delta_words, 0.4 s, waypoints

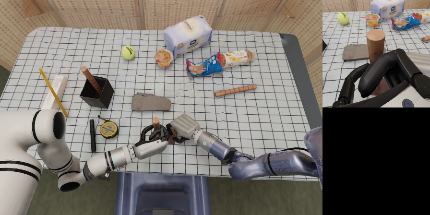R 44 732 152, -51 80 -32, -55 -2 83, 11, tips -5 95 111, -20 108 139, -22 77 84, -37 81 73, -51 82 59. L -20 613 164, 12 55 83, 99 -1 -13, 22, tips -4 93 120, 16 115 145, 16 79 82, 31 83 70, 47 86 60. Camera 739, -1 93 36, 100 1 0

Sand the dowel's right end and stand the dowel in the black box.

R right 1 down 2 near 2 tipaway 0 open 1 L right 27 up 1 near 19 tipaway 0 close 22t500499501i500500500
